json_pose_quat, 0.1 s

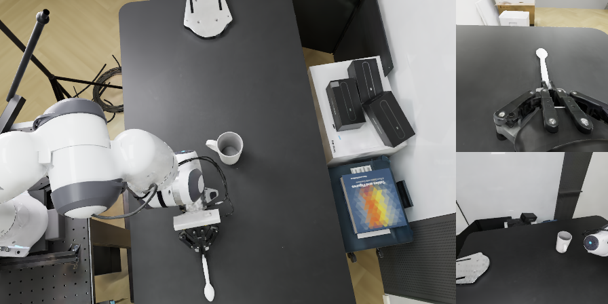R 474 -164 23, 1 -85 -53, -100 -1 -1, 9. Camera 550 -195 1247, 5 28 -96, 99 -17 0
{"arm": {"position": [0.474, -0.164, 0.023], "rotation": [0.339, 0.621, -0.615, 0.347], "gripper": 0.009}}

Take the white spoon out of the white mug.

{"arm": {"position": [0.474, -0.165, 0.026], "rotation": [0.339, 0.624, -0.614, 0.344], "gripper": 0.000}}
